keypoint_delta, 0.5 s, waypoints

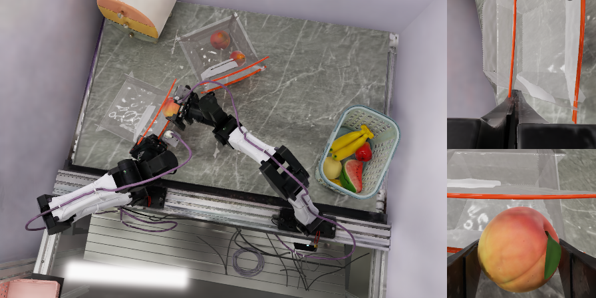R -167 1241 391, -89 26 37, 38 1 92, 75. L -258 1197 275, -8 51 86, 65 68 -34, 2. Camera 1371, 0 98 20, 100 0 0

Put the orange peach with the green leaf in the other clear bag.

R467537507502501506497504493 L499500500497498501503504498
